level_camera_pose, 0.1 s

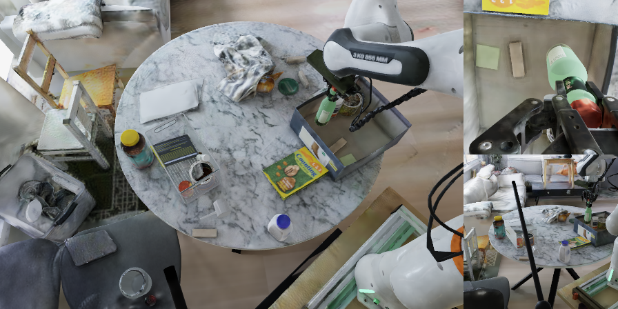R 315 738 584, 2 100 -2, -55 3 84, 26. Camera 971, 0 89 45, 100 0 0
R579684396502600498445503584026

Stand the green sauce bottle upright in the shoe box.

R578699398500600500445500584000
